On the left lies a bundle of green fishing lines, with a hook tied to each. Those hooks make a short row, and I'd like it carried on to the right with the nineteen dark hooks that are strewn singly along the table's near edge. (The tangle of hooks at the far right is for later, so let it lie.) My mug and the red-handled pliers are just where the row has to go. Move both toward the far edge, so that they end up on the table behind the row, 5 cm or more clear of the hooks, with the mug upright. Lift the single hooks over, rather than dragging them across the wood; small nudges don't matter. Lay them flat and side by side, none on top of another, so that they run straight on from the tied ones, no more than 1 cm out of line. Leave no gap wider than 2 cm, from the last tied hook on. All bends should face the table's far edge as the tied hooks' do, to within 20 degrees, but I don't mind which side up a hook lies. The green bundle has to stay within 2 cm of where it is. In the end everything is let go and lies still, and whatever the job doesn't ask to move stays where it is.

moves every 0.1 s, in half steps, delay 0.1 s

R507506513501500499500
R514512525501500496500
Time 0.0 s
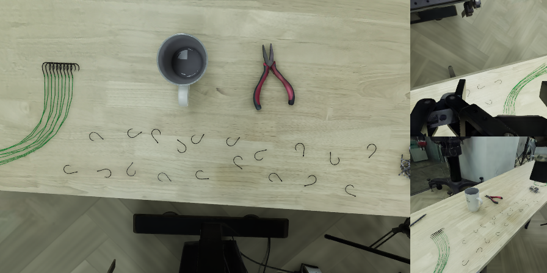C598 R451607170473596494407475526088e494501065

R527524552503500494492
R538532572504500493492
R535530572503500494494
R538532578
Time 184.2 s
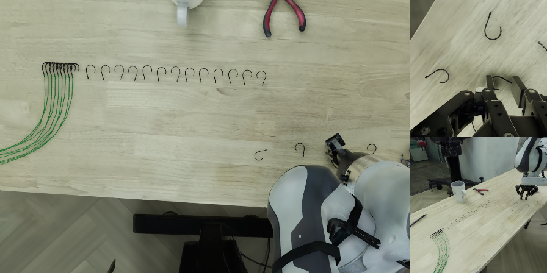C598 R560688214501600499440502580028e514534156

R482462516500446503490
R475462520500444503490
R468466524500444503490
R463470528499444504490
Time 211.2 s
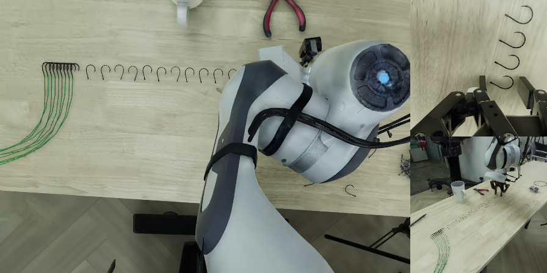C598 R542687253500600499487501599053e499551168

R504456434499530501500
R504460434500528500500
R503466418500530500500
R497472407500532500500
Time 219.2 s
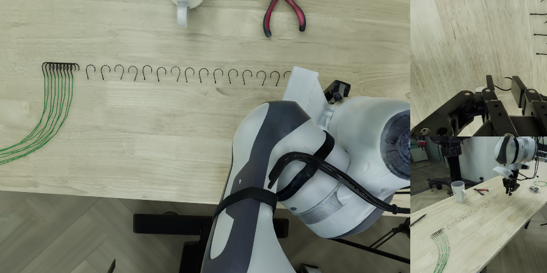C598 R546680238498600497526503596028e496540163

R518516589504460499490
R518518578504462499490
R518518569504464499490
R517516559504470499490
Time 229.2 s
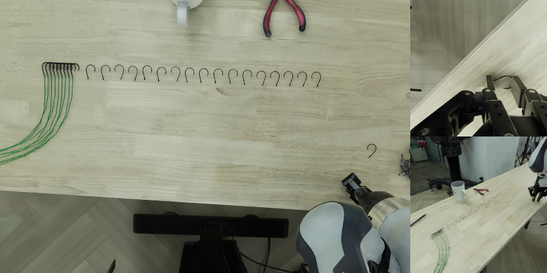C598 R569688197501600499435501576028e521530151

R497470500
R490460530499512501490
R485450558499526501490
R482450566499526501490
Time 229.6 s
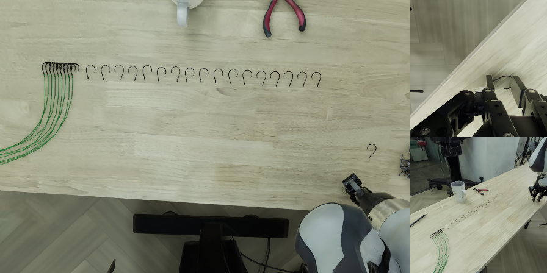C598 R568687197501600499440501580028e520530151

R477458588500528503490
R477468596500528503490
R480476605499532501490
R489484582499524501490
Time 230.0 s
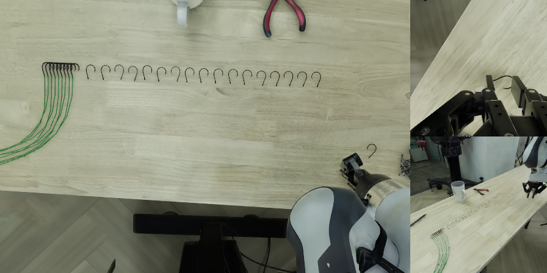C598 R564682209501600500453500588028e515529153

R490492586497524503490
R490498592496526501490
R489498605496530501490
R492498588497522500490
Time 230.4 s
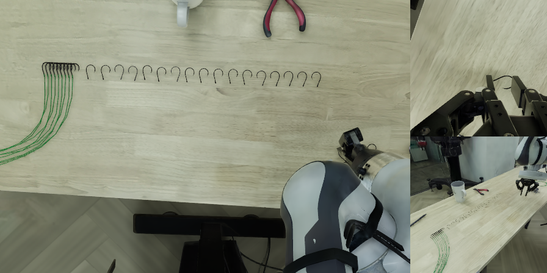C598 R562681219500600500466500594028e511532156

R489498593497522500490
R489498596497526500490
R487496606497530500490
R483496613497534500490
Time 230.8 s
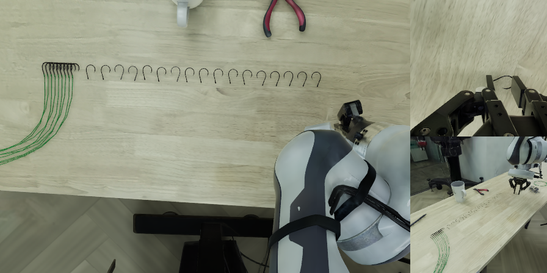C598 R560682231500600500479500598028e508538160

R483498610497536500490
R485500598497532500490
R489506585497530500490
R490508572496530501490
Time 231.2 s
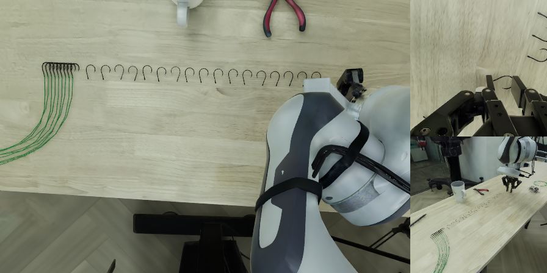C598 R557682243500600500498500600028e505544164

R492506562496528501490
R493504555497522500490
R493504544497522500490
R493506533497524500490
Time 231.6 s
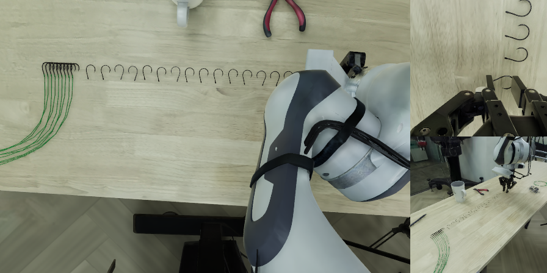C598 R557685248500600501512500599028e505550167

R493508527496526501490
R493504524496522501490
R493502521497512500490
R493498521
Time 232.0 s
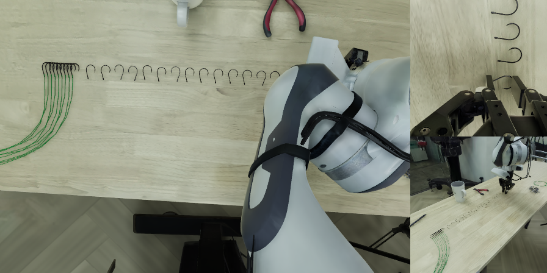C598 R557688249499600500525500597028e504553168

R492496520
R490492521
R492492520
R492494520
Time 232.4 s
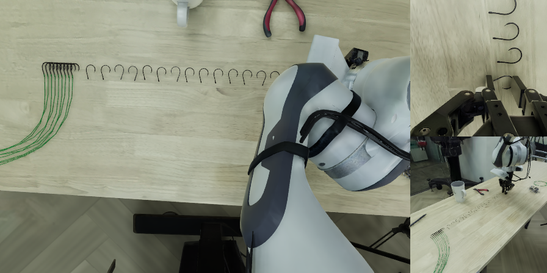C598 R557688249499600500526500597028e504554168

R492494520
R492494520
R492494520
R492496520
R492496517
R494496511
R497496506
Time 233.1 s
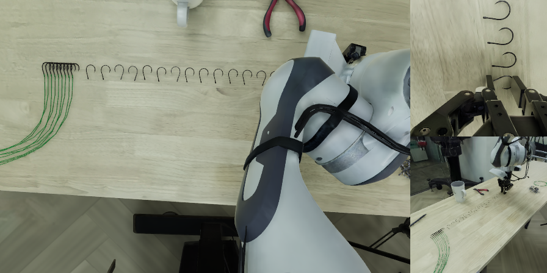C598 R556688252500600500525500597028e503555169

R501496501
R503496497
R503498497
hold
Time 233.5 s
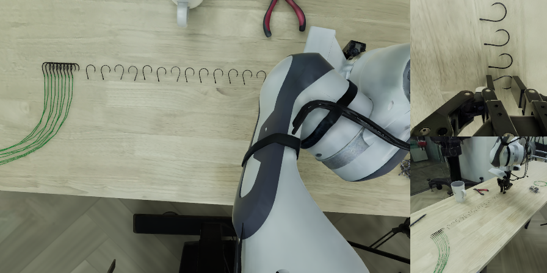C598 R556688252500600499525501597028e503556169

hold
hold
R499500499499500501526
R499498499499500501526
R500484497500500500526
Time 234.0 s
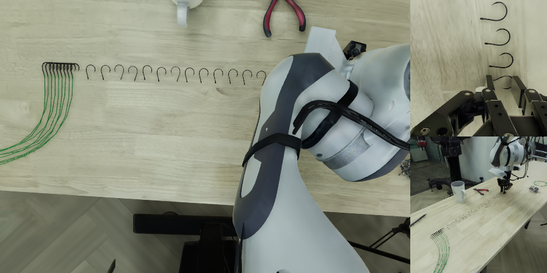C598 R556688252499600499525501597035e503555169

R503470494500500500519
R518462470500500500510
R530456445
R524462442
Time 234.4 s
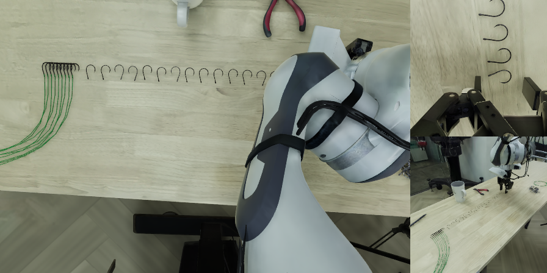C598 R559685251500600499526501597054e503554168

R528470426
R530478417
R534482409
R541486405504494501500
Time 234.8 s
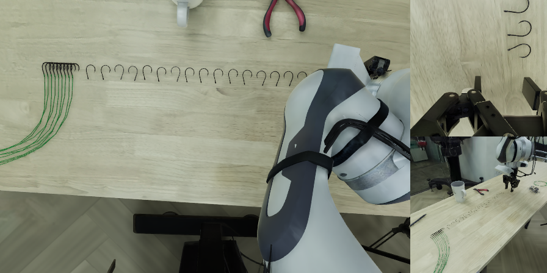C598 R565683241499600497527503596054e505549166

R541486405506494500500
R537486412506494500500
R532488417504494499500
R525490424504494499500
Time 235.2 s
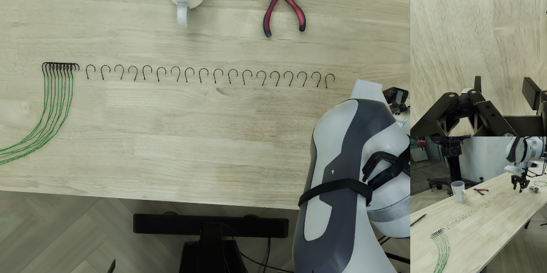C598 R573683229499600497526504596054e509545164

R518492436504494499500
R514496446506494500500
R510500456507494499500
R507502465507494499500
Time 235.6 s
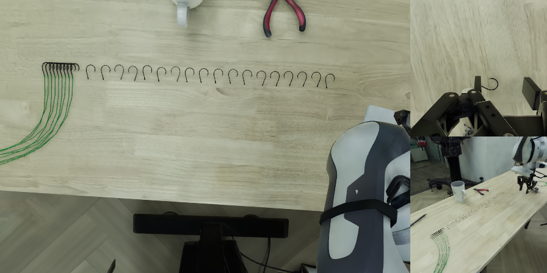C598 R577684220498600496526504597054e511542162

R501502473506494497500
R496504484506494497500
R492506492506496497500
R490510496507496499500
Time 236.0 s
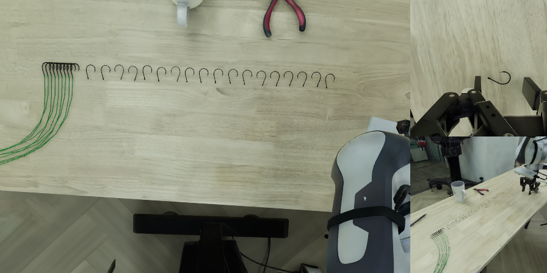C598 R578686217499600497525504597054e513542162

R493508496504494499500
R499508496504494499500
R501508496506494497500
R500510497504496496500
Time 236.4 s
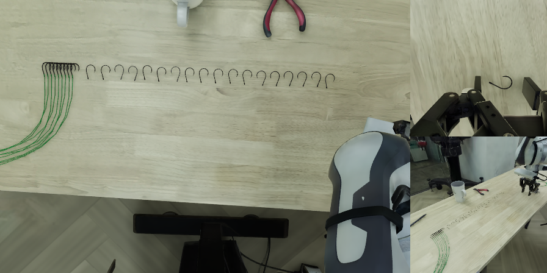C598 R578687217498600497525503597054e513542162

R500510497504496496500
R500508497504496496500
R501508499504496496500
R501506499504496496500
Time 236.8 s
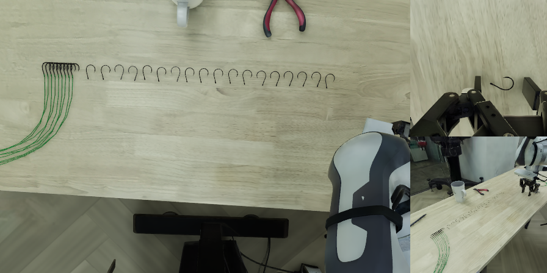C598 R577688217498600497525503597054e513543162

R501506499504496496500
R500506500504496496500
R500506500504496496500
R500504497503496497500
R500502497
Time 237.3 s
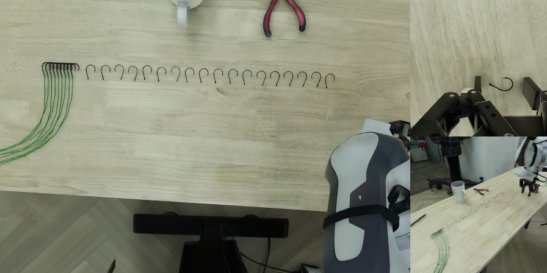C598 R578688217499600498524502597054e513543162

hold
hold
hold
R497496500
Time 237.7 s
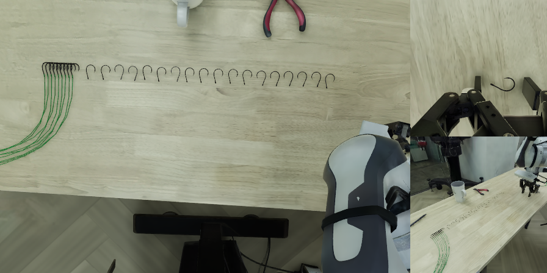C598 R578689217500600499523501597054e513543162

R497496500
R497496500
hold
hold
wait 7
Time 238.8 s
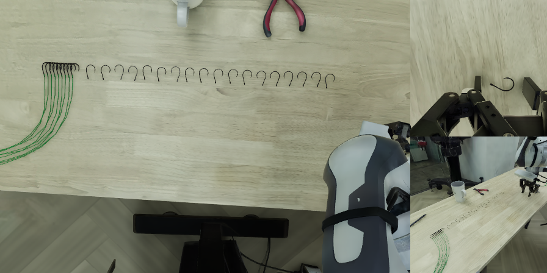C598 R578688217500600499523501597054e513543162

hold
R500500500500500500460
R500500500500500500460
R500500500500500500460
R500500500500500500460
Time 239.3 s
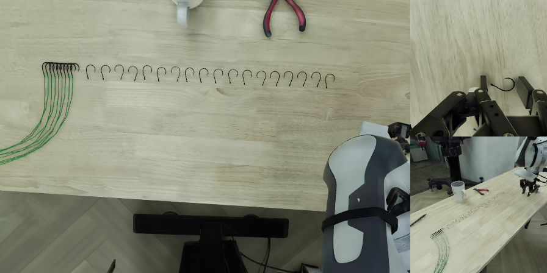C598 R578688217500600499523501597032e513542162

R500502500500500500468
R500502500500500500472
R500502500500500500472
R500502500500500500472
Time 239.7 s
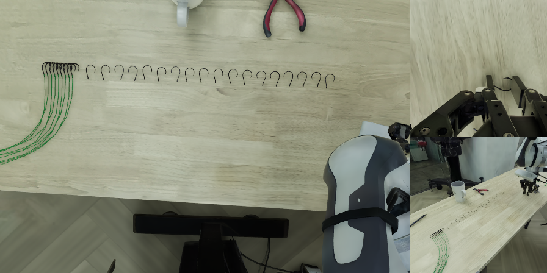C598 R578688217500600499523501597028e513542162

R499486504
R499468507
R484460533500494500490
R473456555499486501490
R469462559497484500490
R468474572494482500490
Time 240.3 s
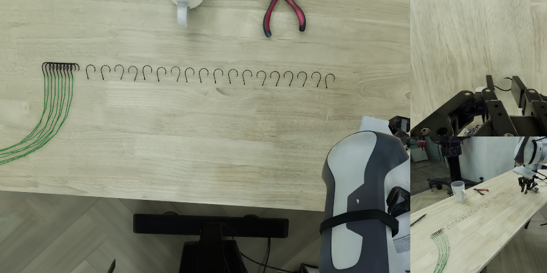C598 R574683223499600501519499598028e512540161

R470486578494482500490
R473494583493482499490
R486504568493488499490
R486514571493486496490
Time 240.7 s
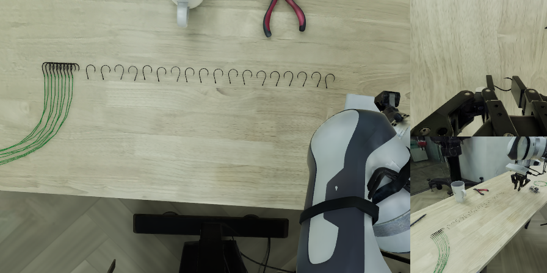C598 R567679234498600502510498600028e509541162

R486520574493486496490
R485522575493486496490
R486524571493484496490
R490526561493484496490
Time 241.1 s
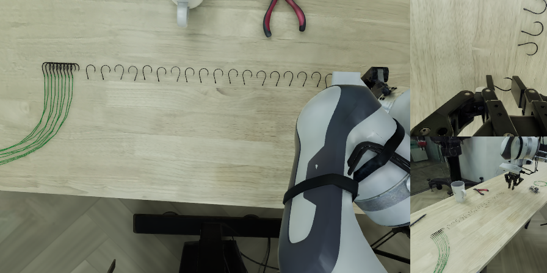C598 R563679244498600502502498600028e508545164

R496526550493486496490
R499526541493488496490
R503528528492486497490
R506530520493484499490
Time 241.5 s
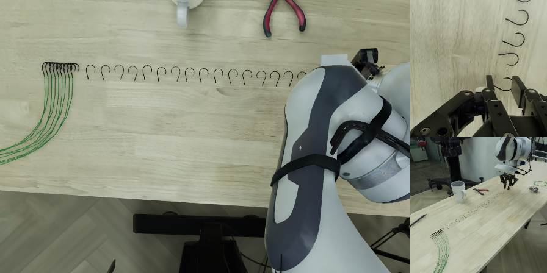C598 R561681250499600502496498600028e507549166

R507532513494482497490
R510532510494484497490
R510528507494488497490
R511526508494492497490
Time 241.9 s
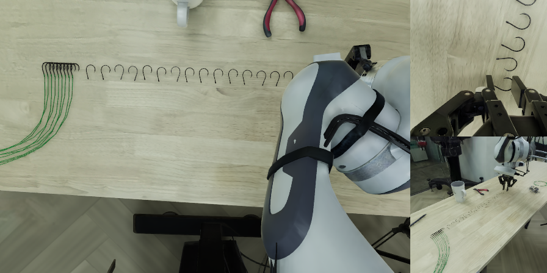C598 R561684250499600501489499599028e508552167

R511522508496496499490
R511520508496496499490
R511518508
R510516507496496499490
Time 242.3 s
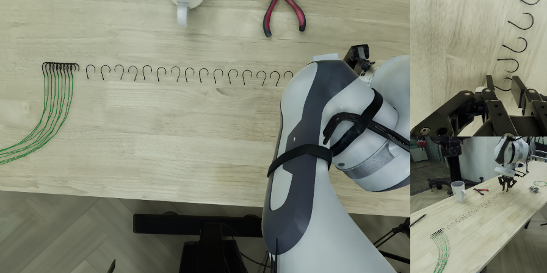C598 R561685251498600501488499599028e508553167

R510516507496496499490
R508516506494496497490
R508516506494498497490
R506514506
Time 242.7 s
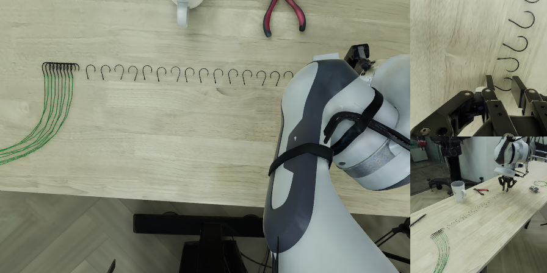C598 R561686251499600500487500599028e509554168

R506510506
R504504504
hold
hold
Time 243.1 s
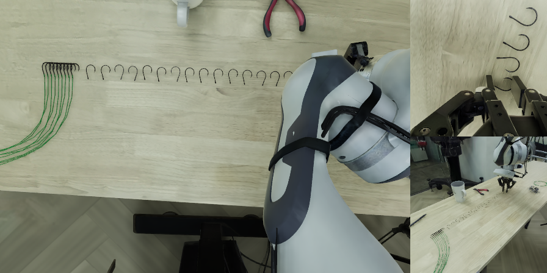C598 R562688252499600498487501599028e509556168

R500496497
R500496497
R501498496
R501498496
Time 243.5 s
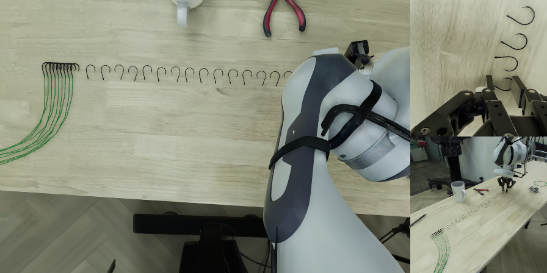C598 R562688252499600498487502599028e509557168

R501498496
R499498496
R499498496
R497498497
R497498497
R497498497500498500526
R497498497500498500526
R499482496500498500526
R499468496500498500519
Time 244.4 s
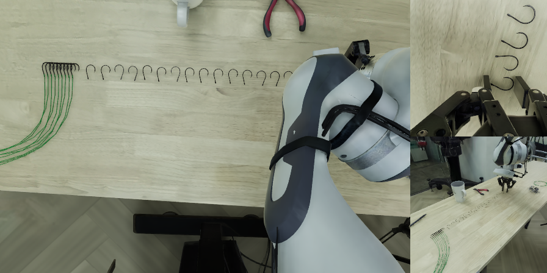C598 R562688252500600498487502599044e509556168

R497444480500500500510
R493424465
R490414428
R486410398
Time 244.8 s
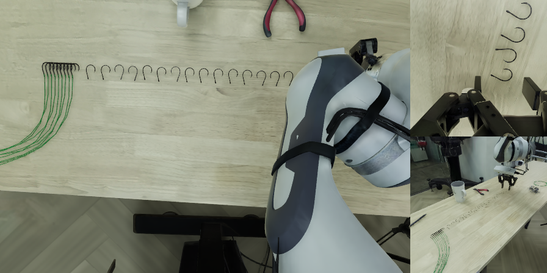C598 R564680250501600498488502599054e508550166

R481424383
R480438384
R481452397506496500500
R484468425506494500500
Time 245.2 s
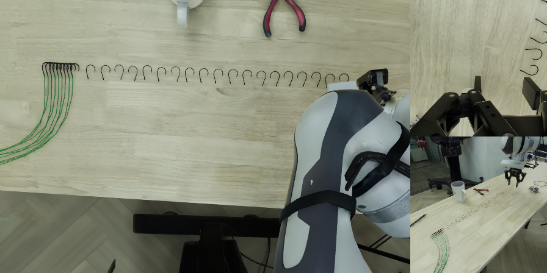C598 R563671235499600496489503599054e506537160

R487474439506494497500
R493476451506494497500
R496478456506496497500
R497478463506496497500
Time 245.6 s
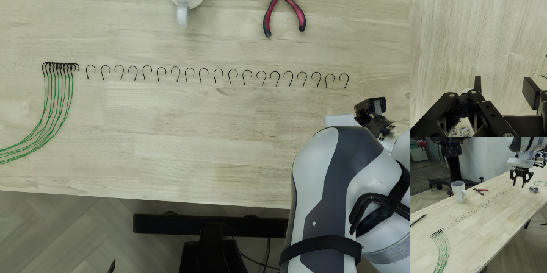C598 R561668226498600496489504599054e505529156

R499480470507496496500
R500480477507496496500
R500482480507496496500
R503484483506496494500
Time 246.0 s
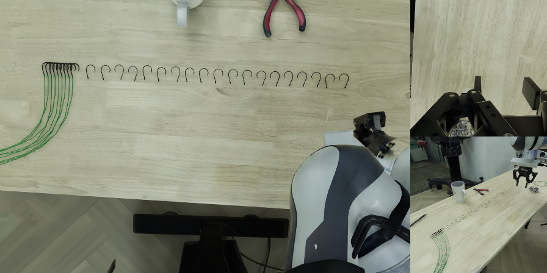C598 R560667222498600496489503599054e504526153

R504484484506494494500
R503484486506494494500
R503486492506496497500
R506488497506496497500
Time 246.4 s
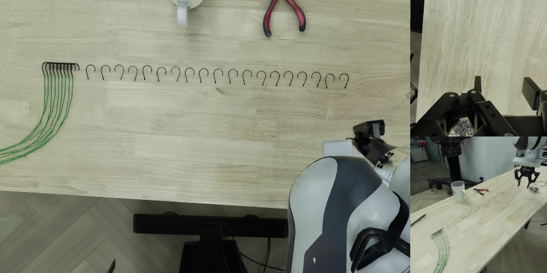C598 R560666219498600496489504599054e504524152

R507488501507496496500
R507490504507496496500
R507490504507496496500
R506492506507496496500
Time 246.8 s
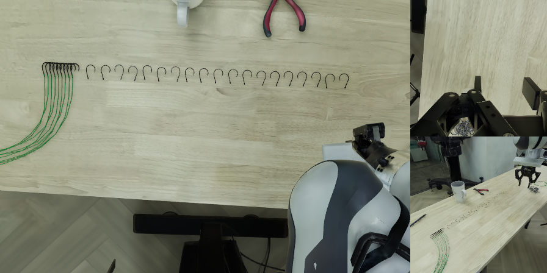C598 R560666218498600497489503599054e504524151

R504492504506496497500
R500494503
R497498503
R497500503
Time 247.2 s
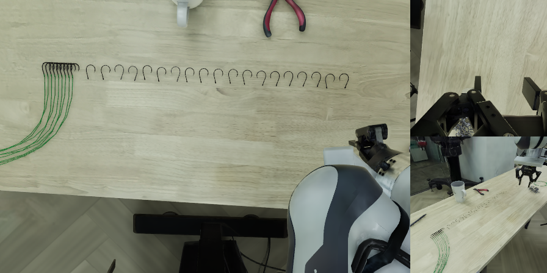C598 R561664219500600499487501599054e504523150

R497502503
hold
hold
hold
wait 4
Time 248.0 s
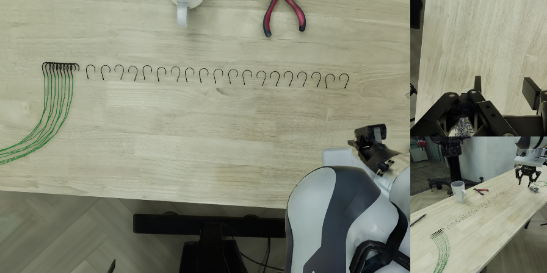C598 R560664219500600499487501599054e504523150

hold
hold
hold
hold
